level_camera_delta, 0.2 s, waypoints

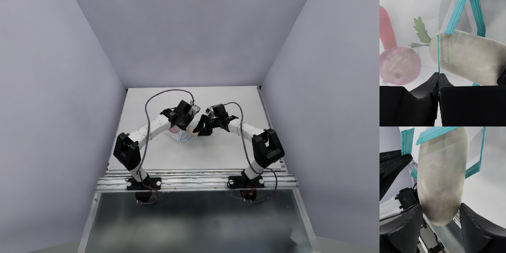R 26 814 428, -81 57 11, 57 82 -4, 46. L -46 803 465, 29 86 43, 76 7 -65, 1. Camera 951, -2 87 50, 100 2 0

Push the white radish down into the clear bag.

R498508532499496502489 L500500500500500500499
